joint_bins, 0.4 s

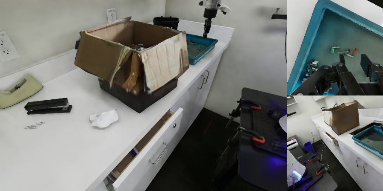R joints -28 32 -20 -89 11 119 -64, 494 -483 100, -3 0 -100, -21 98 0, 34. Camera 398 623 439, 35 -68 -64, -89 -45 -1

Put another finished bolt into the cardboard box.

123 143 131 129 132 141 122 97
